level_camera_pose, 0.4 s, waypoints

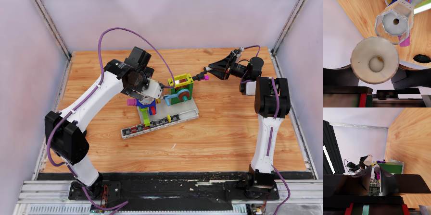R 193 806 689, -89 -4 44, -1 100 6, 25. L -156 723 572, 0 84 54, -39 49 -78, 75. Camera 955, -3 86 51, 100 4 0
R548702422411496544499600506025 L461681393500584554461549422075

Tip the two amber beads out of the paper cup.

R548702423411496545499600506024 L461680393491581558456549425069
